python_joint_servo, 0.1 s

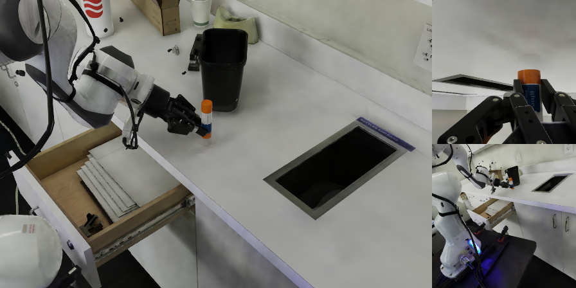R joints 44 41 -25 -106 -59 129 128, 660 75 49, 39 -74 -55, 87 49 -4, 26. Camera -142 -492 849, 63 41 -66, 55 -84 0
arm.servo_j([0.770, 0.713, -0.435, -1.841, -1.025, 2.254, 2.231])
arm.gripper.move(0.026)

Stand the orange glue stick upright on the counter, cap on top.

arm.servo_j([0.781, 0.746, -0.448, -1.837, -1.060, 2.278, 2.298])
arm.gripper.move(0.000)
